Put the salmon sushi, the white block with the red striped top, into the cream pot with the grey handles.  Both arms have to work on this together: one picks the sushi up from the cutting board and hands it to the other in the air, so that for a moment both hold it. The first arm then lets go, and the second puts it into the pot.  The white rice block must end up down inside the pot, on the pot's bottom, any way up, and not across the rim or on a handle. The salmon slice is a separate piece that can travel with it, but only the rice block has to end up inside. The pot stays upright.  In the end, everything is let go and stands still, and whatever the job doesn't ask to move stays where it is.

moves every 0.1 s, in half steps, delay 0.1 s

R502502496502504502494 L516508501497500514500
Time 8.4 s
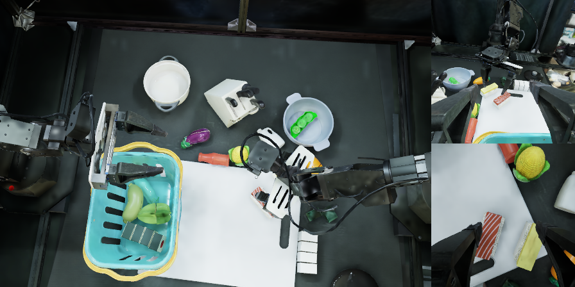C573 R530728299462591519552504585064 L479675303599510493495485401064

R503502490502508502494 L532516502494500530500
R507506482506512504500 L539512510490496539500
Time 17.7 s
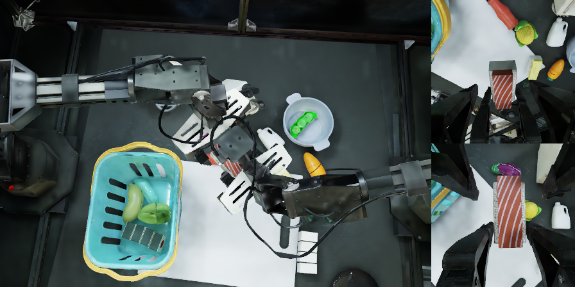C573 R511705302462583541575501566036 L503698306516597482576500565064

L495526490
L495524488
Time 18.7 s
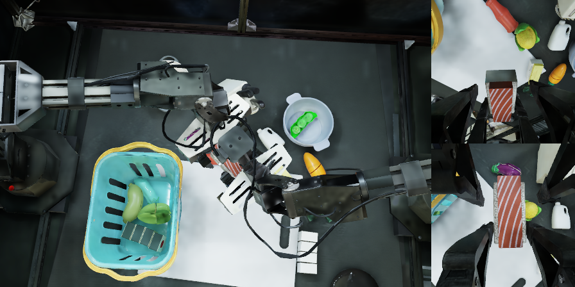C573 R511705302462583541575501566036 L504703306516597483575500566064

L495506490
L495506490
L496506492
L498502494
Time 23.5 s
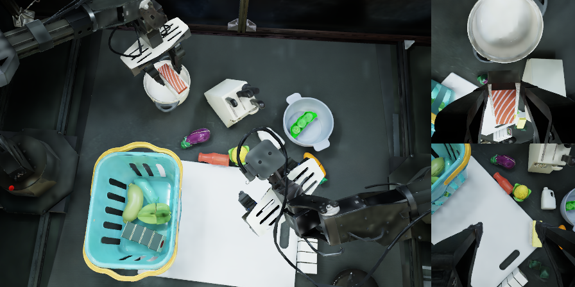C573 R521690291463583542576501565063 L473714354515597481577501564036

L480532531
L481526525
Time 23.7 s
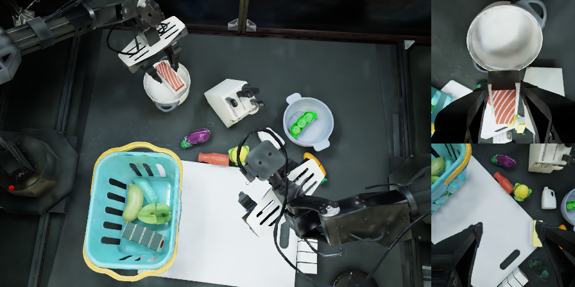C573 R521690291463583542576501565063 L471717357515597481577501564036

L485522521
L489514515
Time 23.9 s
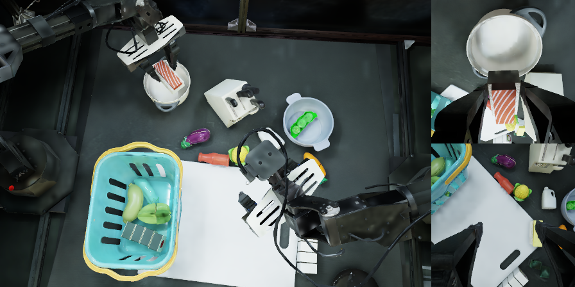C573 R521690291463583542576501565063 L470719358515597481577501564036

L491514513
L491516511
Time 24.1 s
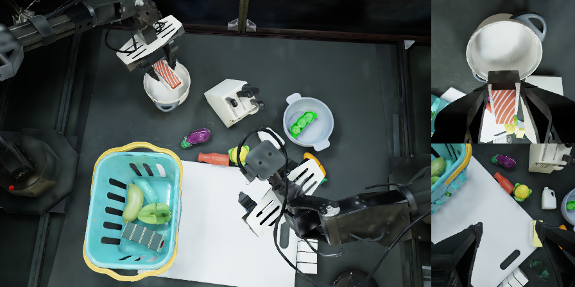C573 R521690291463583542576501565063 L469720359515597481577501564036

L491518511
L491518513
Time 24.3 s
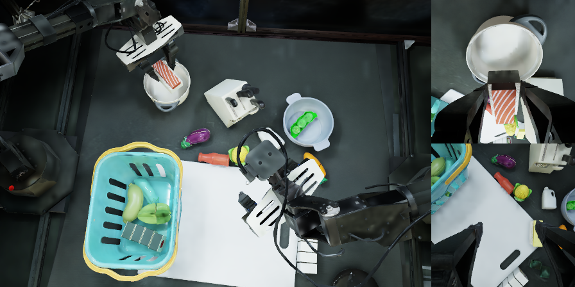C573 R521690291463583542576501565063 L469721360515597481577501564036

L493516510
L493512508
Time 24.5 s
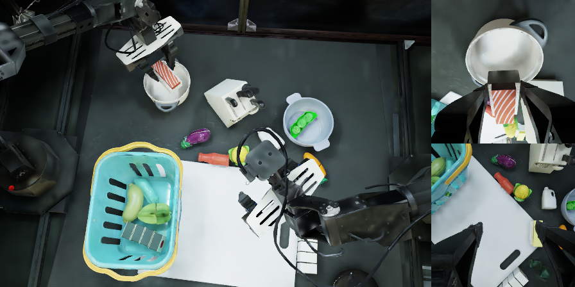C573 R521690291463583542576501565063 L468723360515597481577501564036

L494506508
L494504506
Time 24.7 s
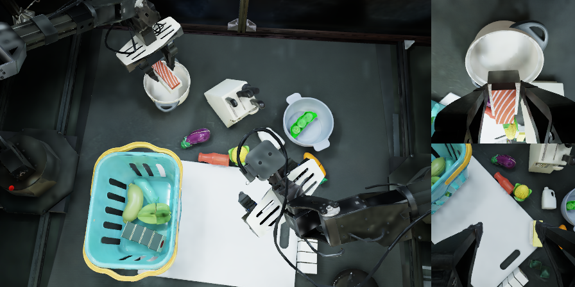C573 R521690291463583542576501565063 L468723360515597481577501564036

L494504506
L496502506
L496502506
L496502504
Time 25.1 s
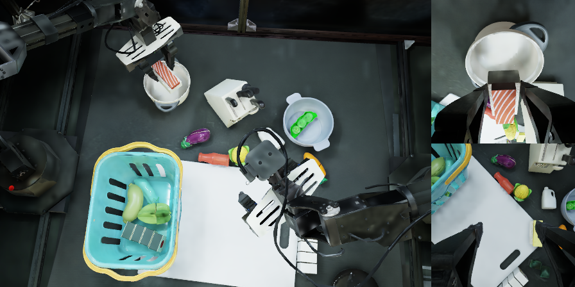C573 R521690291463583542576501565063 L468724361515597481576501564036

hold
hold
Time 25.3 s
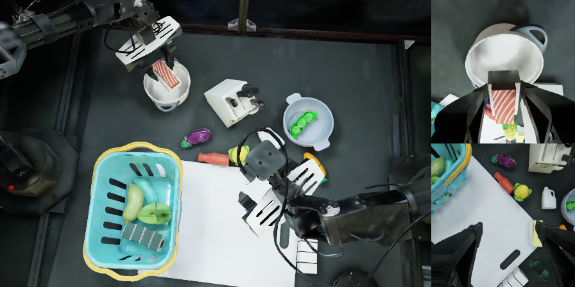C573 R521690291463583542576501565063 L468724361515597481576501565036

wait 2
L500514502504500506490
L500526502509500509490
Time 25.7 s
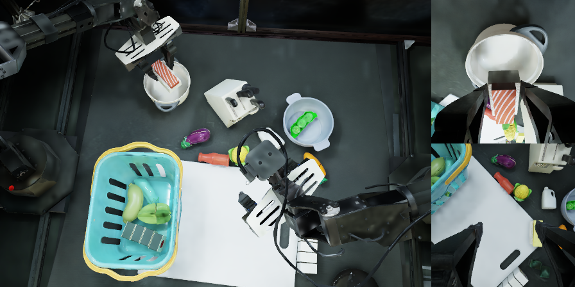C573 R521690291463583542576501565063 L468724361515597481576501565036

L502544500517500515490
L506552496519502517490
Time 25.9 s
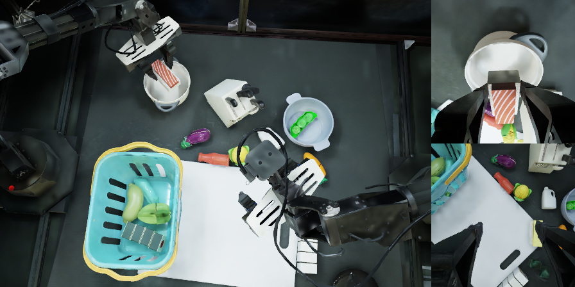C573 R521690291463583542576501565063 L467727363512598484575501566036

L506546494517504515490
L504538496511502509490
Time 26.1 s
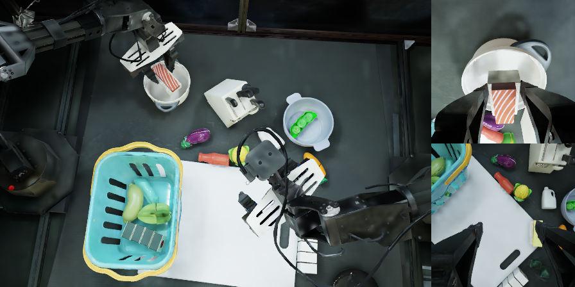C573 R521690291463583542576501565063 L467731363507599490575501566036

L502532496506502506490
L502528496
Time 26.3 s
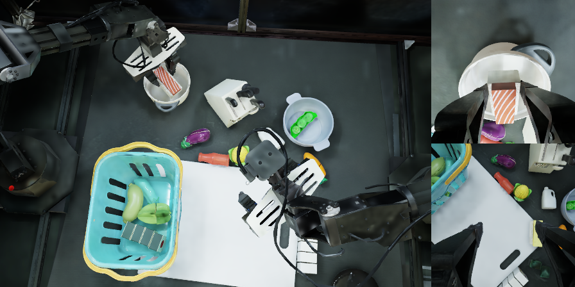C573 R521690291463583542576501565063 L467735363505600493575501566036

L504524494504502504490
L504520494
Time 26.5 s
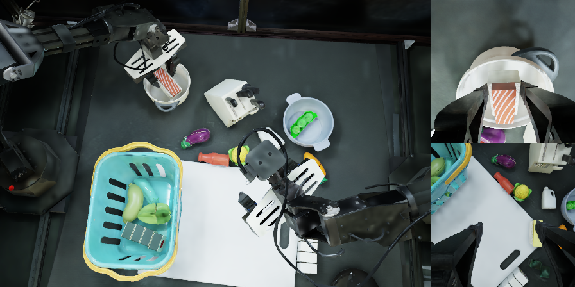C573 R521690291463583542576501565063 L467737363504600494575501566036

L506518494
L504514494
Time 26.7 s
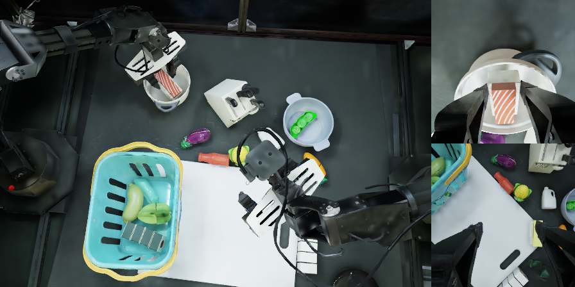C573 R521690291463583542576501565063 L467739363503600495575501566036

L506512496
L508512498
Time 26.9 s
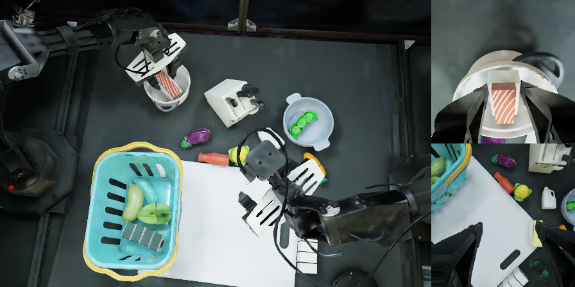C573 R521690291463583542576501565063 L467740363503600495575501566036

L508508498
L508504498
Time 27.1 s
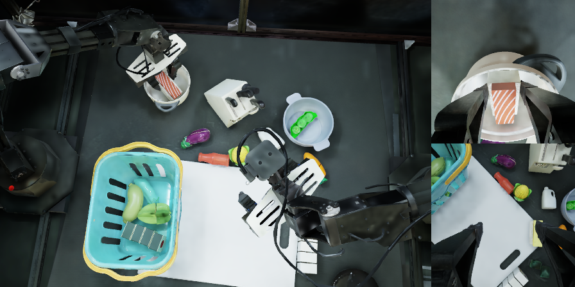C573 R521690291463583542576501565063 L467741363503600494575502566036

L508500498
L508498498
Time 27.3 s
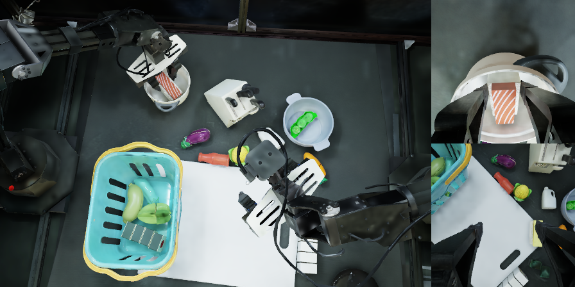C573 R521690291463583542576501565063 L467742363503600494575502566036

L508498498
L508496498
L508498498
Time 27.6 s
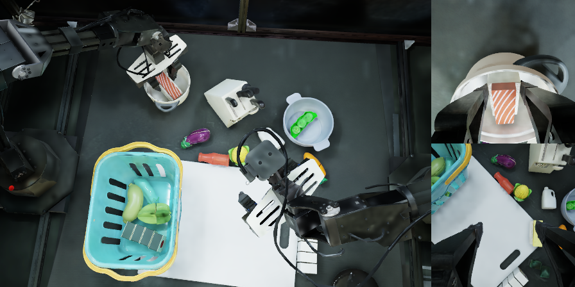C573 R521690291463583542576501565063 L467742363502600494575502566036

L506498500
L504496502
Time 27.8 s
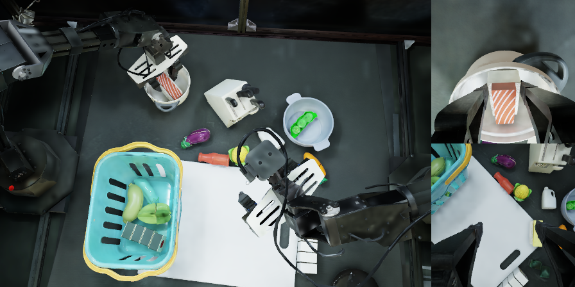C573 R521690291463583542576501565063 L467741362502600495576502565036

hold
hold
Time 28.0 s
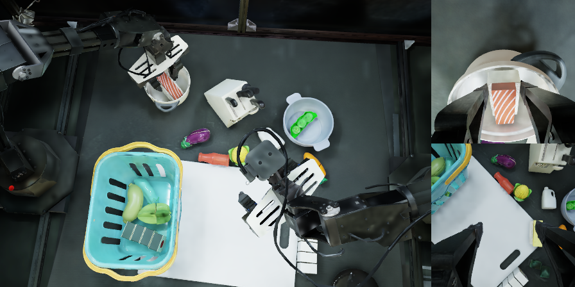C573 R521690291463583542576501565063 L468741362503600495576501565036

hold
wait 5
L500500500500500500514
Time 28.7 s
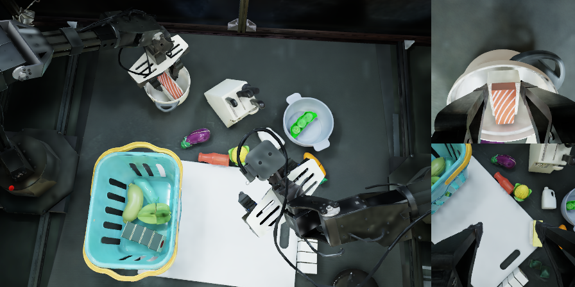C573 R521690291463583542576501565063 L468741363503600495576501565036

L500498500500500500508
hold
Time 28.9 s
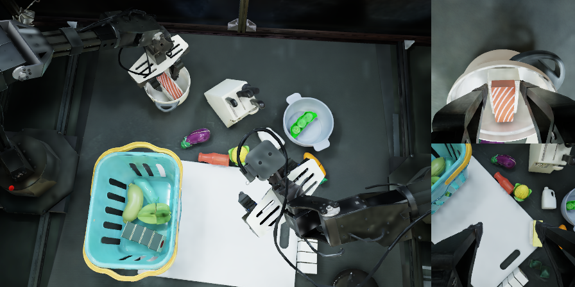C573 R521690291463583542576501565063 L468741363503600495576501565042

hold
L502482502
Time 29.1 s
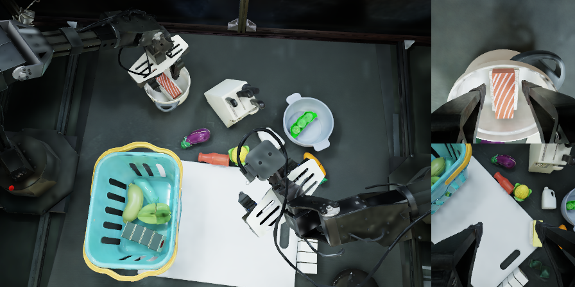C573 R521690291463583542576501565063 L468741362503600495576501565044

L506466506
L506434508
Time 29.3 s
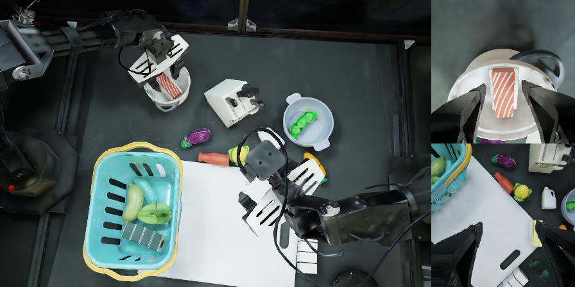C573 R521690291463583542576501565063 L468740363502600494576502565044

L504410506
L502396504
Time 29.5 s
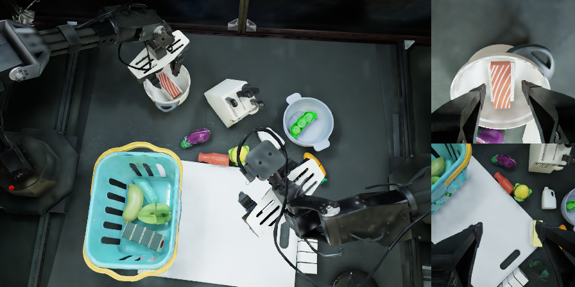C573 R521690291463583542576501565063 L468735363502600494576503565044

L500392502
L500416500
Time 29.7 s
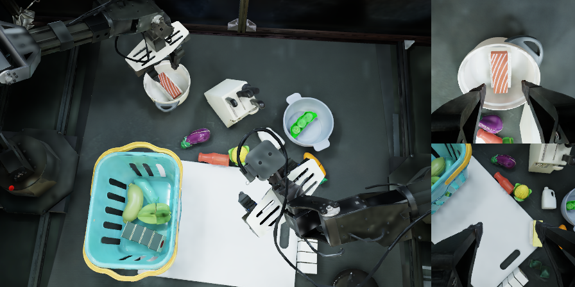C573 R521690291463583542576501565063 L469726363502600494576502565044

L500440500
L500468500
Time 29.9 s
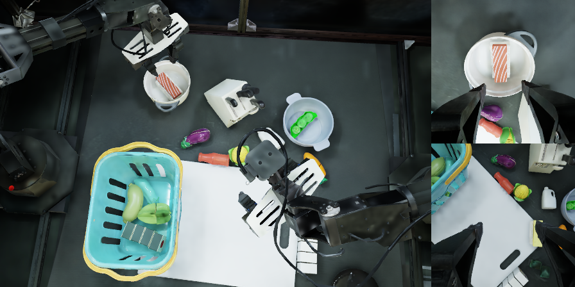C573 R521690291463583542576501565063 L469719363502600494576502565044

L502482502
L502490500
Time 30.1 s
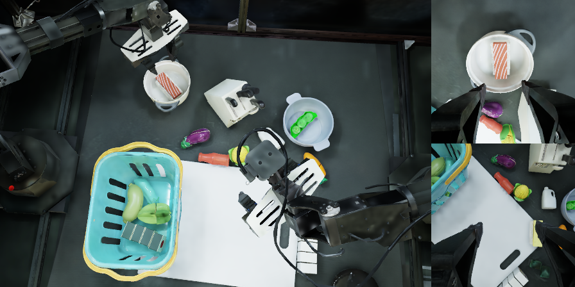C573 R521690291463583542576501565063 L469717363502600494576503565044

L502492502
L502492500
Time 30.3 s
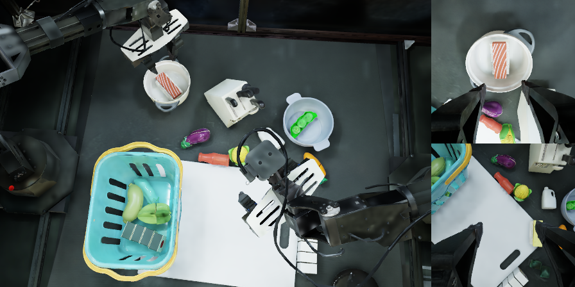C573 R521690291463583542576501565063 L469717363502600494576502565044

L502492502
L500494500
L500496500
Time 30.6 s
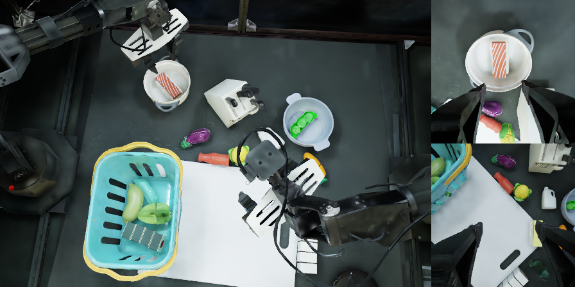C573 R521690291463583542576501565063 L469717363502600495576502565044

hold
hold
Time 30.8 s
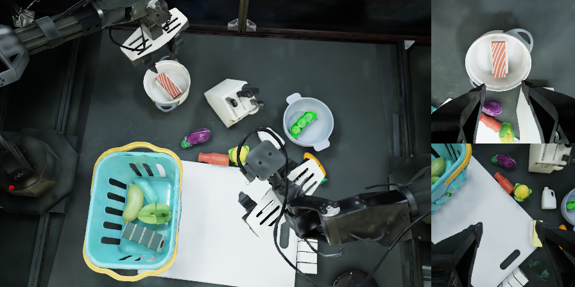C573 R521690291463583542576501565063 L469716364503600495576501565044

hold
hold
